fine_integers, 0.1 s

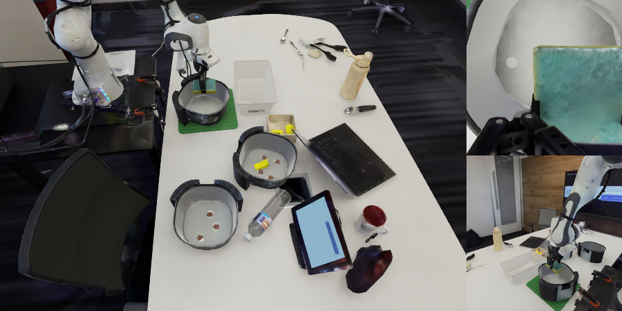R 438 5 164, -2 -1 -100, 10 99 -1, 71. Camera 443 -1034 1120, 7 55 -83, 99 -13 0
43787,517,16374,-1575,-31214,122,7059

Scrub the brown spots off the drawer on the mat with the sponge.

43479,-28,12019,-1501,-31329,15,3068
